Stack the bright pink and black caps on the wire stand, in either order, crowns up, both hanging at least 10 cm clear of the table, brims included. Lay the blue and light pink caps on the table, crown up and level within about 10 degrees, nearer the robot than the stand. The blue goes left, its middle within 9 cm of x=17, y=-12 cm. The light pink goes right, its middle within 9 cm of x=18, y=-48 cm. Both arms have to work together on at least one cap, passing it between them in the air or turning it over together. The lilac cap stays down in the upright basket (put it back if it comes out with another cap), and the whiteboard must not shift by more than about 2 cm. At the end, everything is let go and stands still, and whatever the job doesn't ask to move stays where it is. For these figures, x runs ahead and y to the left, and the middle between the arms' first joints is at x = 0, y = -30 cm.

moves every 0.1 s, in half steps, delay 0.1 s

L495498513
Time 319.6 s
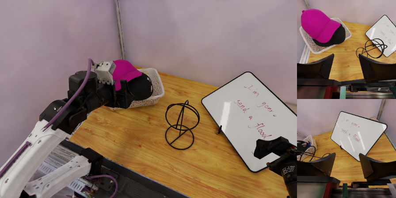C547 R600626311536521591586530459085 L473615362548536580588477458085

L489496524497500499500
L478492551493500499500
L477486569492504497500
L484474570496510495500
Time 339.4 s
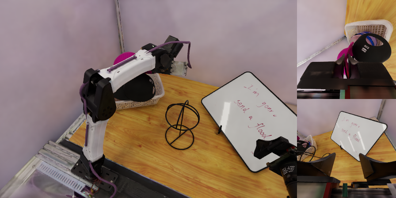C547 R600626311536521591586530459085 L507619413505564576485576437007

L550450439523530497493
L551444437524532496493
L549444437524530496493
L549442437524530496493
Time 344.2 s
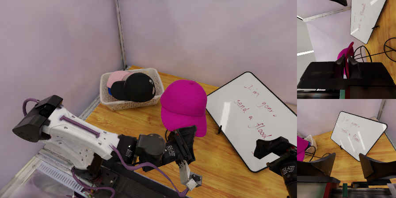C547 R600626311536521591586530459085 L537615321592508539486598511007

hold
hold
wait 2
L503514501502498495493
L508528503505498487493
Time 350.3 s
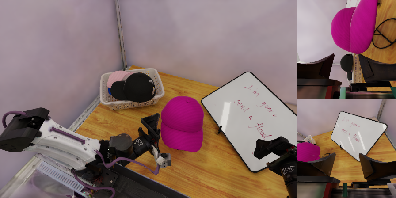C547 R600626311536521591586530459085 L507635345578504563510598483084

L471516558463492505500
L477508549466494502500
L481502552464492498500
L481502552461492495500
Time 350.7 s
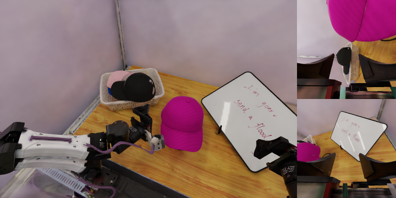C547 R600626311536521591586530459085 L499636355571512569514594470084

L489500540468494496500
L487492547466490491500
L491490550464490487500
L489484561459484485500
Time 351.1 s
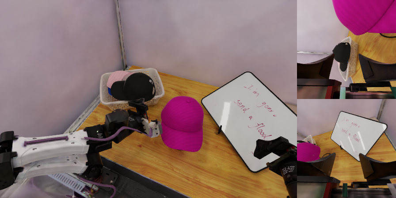C547 R600626311536521591586530459085 L495636364565521573521588457084

L489480570457478481500
L500482561456480480500
L503484558457480477500
L505484557457476477500
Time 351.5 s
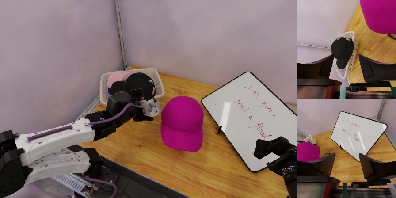C547 R600626311536521591586530459085 L491633376555531578535576445084

L506480559458474474500
L506478559458474474500
L502476560460472474500
L501478558458472474500
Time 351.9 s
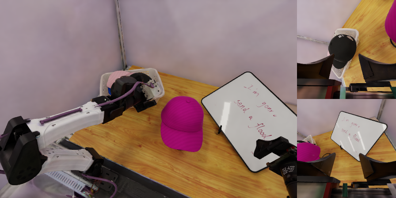C547 R600626311536521591586530459085 L490631386546541579551560439084

L501482558457472475500
L500484556457472475500
L500484555457470475500
L500486555457470477500
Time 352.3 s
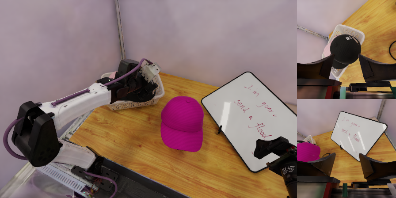C547 R600626311536521591586530459085 L489628397538550577567542439084

L499488553456470478500
L498490551457472477500
L497492543458474479500
L497498529466480482500
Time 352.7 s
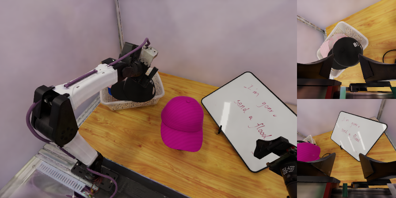C547 R600626311536521591586530459085 L489625407532560573580524446084

L501498522470484485500
L500500515473488488500
L500496515478490490500
L500496515481490491500
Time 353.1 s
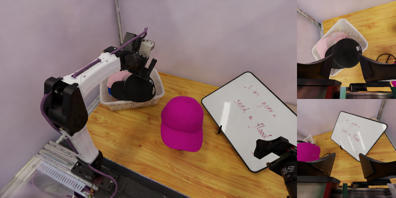C547 R600626311536521591586530459085 L488625411529567569586513451084

L501496513483492492500
L502496510486494493500
L501496513489494494500
L501496513486494493500
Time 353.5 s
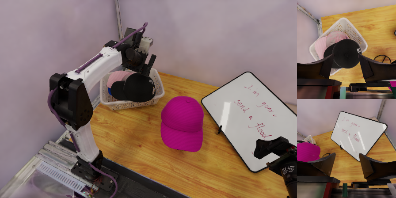C547 R600626311536521591586530459085 L488624413528570566589508454084

L501494513489496494500
L502496510491498495500
L501500502494500496500
hold
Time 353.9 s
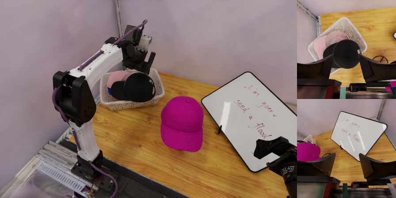C547 R600626311536521591586530459085 L488624414527572564590504457084

L503496503
L503496503
L502496504
L502496504
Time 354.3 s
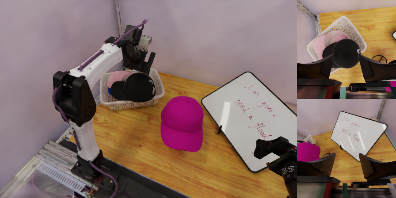C547 R600626311536521591586530459085 L488624414528572563590503457084

hold
hold
hold
hold
